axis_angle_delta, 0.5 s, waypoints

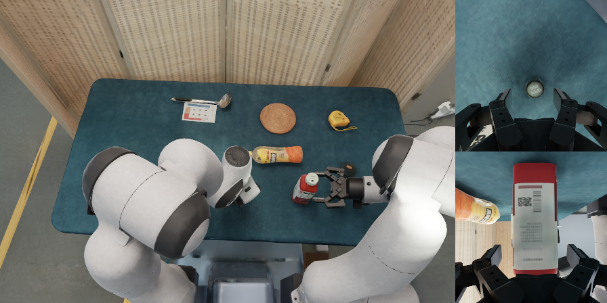R 347 -234 114, 9 96 -27, -100 9 1, 85. L 320 49 52, 0 1 -100, -68 73 0, 56. Camera -45 59 1135, 45 2 -89, 6 -100 1

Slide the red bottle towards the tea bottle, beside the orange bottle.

right position: 0.0 2.3 -1.1; rotation: -0.45 -0.25 -0.85 1.5; gripper: 8.1
left position: -1.2 0.1 8.2; rotation: -0.81 0.34 0.48 0.7; gripper: 5.6
